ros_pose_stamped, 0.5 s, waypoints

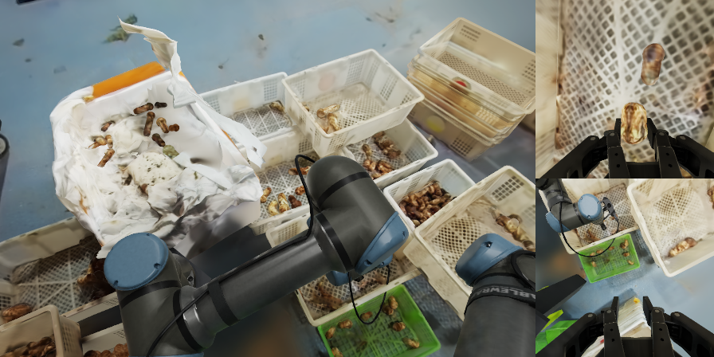R 341 -411 572, 0 0 -100, 66 -75 0, 40. L 442 -99 50, 4 21 -98, -29 -93 -21, 39. Camera 0 -84 1250, 42 31 -85, 59 -80 0
right_pose: {position: {x: 0.3412, y: -0.4111, z: 0.5715}, orientation: {x: -0.936, y: -0.353, z: 0.000, w: 0.000}}
right_gripper: {position: 0.0396}
left_pose: {position: {x: 0.4420, y: -0.0994, z: 0.0495}, orientation: {x: -0.983, y: 0.149, z: -0.006, w: 0.107}}
left_gripper: {position: 0.0389}

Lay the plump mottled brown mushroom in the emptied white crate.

right_pose: {position: {x: 0.3410, y: -0.4111, z: 0.5715}, orientation: {x: -0.936, y: -0.352, z: 0.001, w: 0.000}}
right_gripper: {position: 0.0399}
left_pose: {position: {x: 0.4429, y: -0.0957, z: 0.0310}, orientation: {x: -0.983, y: 0.148, z: -0.006, w: 0.105}}
left_gripper: {position: 0.0388}
